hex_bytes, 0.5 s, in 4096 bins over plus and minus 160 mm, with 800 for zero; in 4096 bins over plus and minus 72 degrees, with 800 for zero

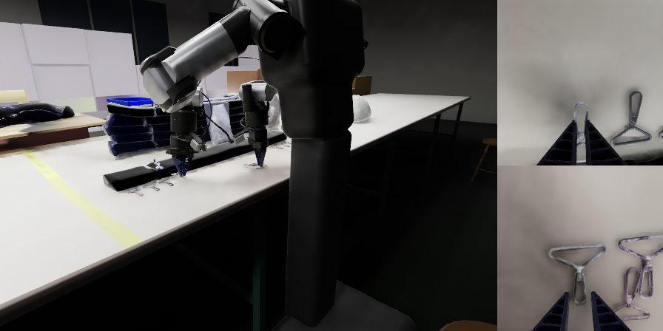R 41 350 1081, 0 100 0, -32 0 95, 22. L -243 349 962, -4 99 -15, -69 -13 -71, 10. Camera 372, 0 31 95, 100 1 0

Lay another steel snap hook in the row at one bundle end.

80980A849800800800CA07F67F584A800800800FFF
